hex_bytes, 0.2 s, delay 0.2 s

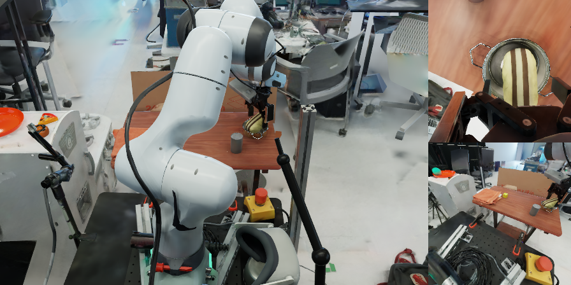R 167 799 1196, 0 100 -1, -51 1 86, 85. Camera 845, 0 60 80, 100 0 0

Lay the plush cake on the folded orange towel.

8057FE805800800800B33
